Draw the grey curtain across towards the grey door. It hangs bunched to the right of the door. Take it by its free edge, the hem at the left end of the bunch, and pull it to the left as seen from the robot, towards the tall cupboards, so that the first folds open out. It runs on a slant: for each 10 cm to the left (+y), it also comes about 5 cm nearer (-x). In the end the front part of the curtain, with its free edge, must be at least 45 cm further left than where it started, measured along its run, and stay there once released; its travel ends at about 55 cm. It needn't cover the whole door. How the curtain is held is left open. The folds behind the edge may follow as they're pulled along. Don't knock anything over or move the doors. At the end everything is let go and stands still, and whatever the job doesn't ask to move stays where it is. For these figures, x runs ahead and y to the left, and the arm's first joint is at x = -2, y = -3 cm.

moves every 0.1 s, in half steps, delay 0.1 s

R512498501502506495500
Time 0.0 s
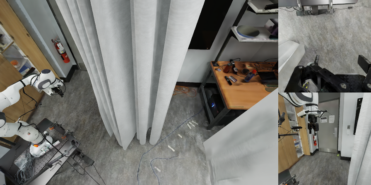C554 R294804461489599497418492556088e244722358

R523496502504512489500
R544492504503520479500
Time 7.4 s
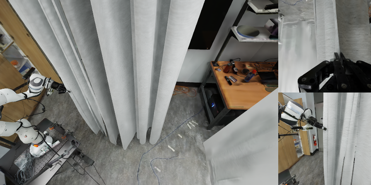C554 R320790463585551488513500599007e230724360

R380496499499490498493
R380496499499490498493
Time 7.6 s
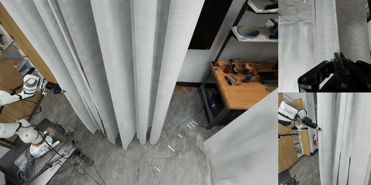C554 R308790464586551492509500600007e226726355

R384496501501490497493
R388496501501490497493
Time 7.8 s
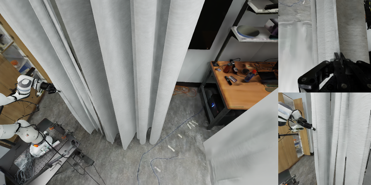C554 R295790464586551496504500600007e224727351

R392496500501492497493
R403496501501492497493
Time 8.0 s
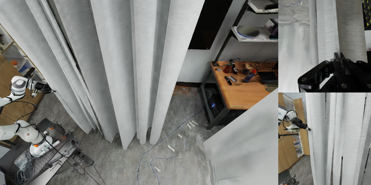C554 R283790465586551499501500600007e222728348

R414496500501492497493
R434496500499494498493
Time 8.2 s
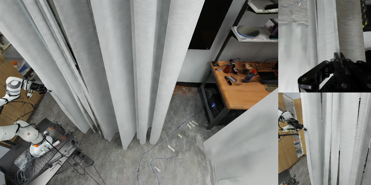C554 R273790465586551502497500600007e221729347

R445496499499496498493
R466496498
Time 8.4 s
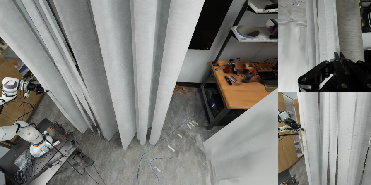C554 R267790465586551504495500600007e221729346

R478496499
R493496499
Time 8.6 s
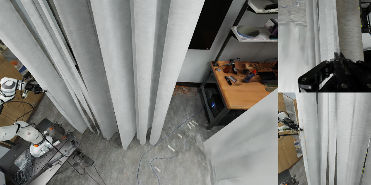C554 R265790465586551504495501600007e221729346

R497496499
hold
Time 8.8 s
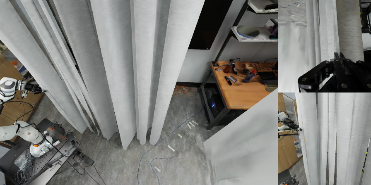C554 R265790465586551504495501600007e221729346

hold
hold
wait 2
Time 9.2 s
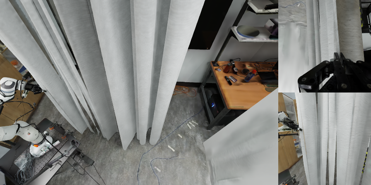C554 R264790465586550504495501600007e221729346

hold
hold
R500496500502498499515
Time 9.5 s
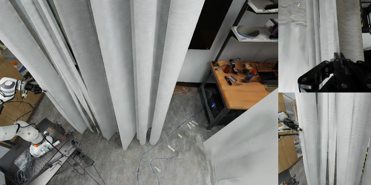C554 R264790465586550504495501600007e221729346

R500496500502498499515
R500498500500498500515
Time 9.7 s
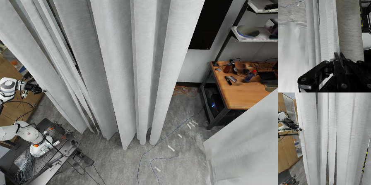C554 R265787466588548506494499600017e220730346

R499522498496500506505
R503516501
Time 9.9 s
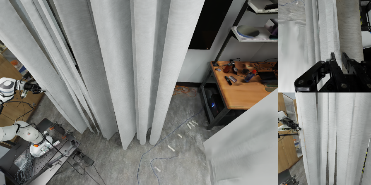C554 R265789465587550504495500600023e220730345

R498504501
R496502497
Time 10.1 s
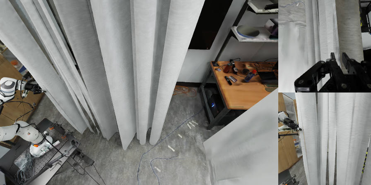C554 R265789466586550505494500600023e221729346

hold
hold
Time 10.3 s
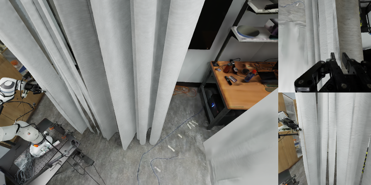C554 R264789465586550505495500600023e221729346

hold
hold
R485490500500500500540
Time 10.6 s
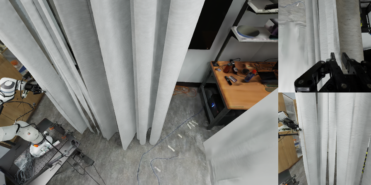C554 R264789465586550505495500600023e221729346

R469482499500500500540
R446468497499500498540
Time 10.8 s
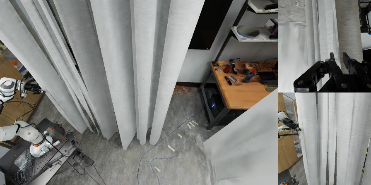C554 R262788465586550505494500600035e220730345

R436464495499502498540
R443468496500502500540
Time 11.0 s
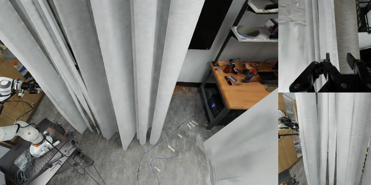C554 R255784465587550505494500600054e220730345

R458476500498502501534
R481490502498500501525
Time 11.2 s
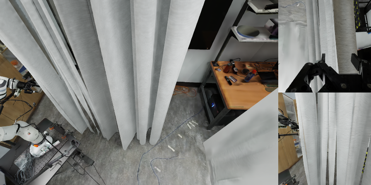C554 R250781464586550505494500600077e220730346

R494498501500502500516
R503502501500500500507
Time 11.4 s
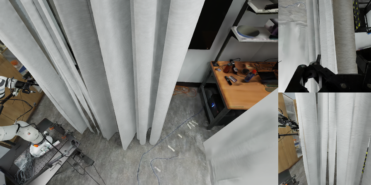C554 R249780464586550505495500600088e220730346

hold
hold
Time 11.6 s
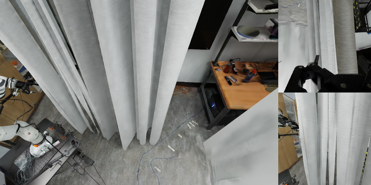C554 R249781465586550505494500600088e220730346

hold
hold
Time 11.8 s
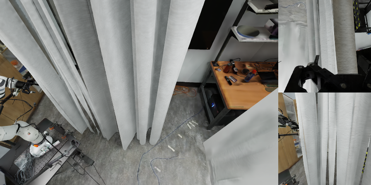C554 R249781465586550505494500600088e220730346

hold
hold
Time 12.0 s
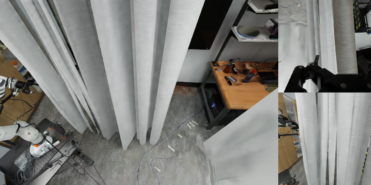C554 R249781465586550505494500600088e220730346

hold
hold
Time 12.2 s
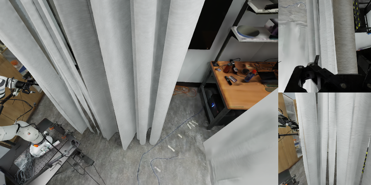C554 R249781465586550505494500600088e220730346

hold
hold
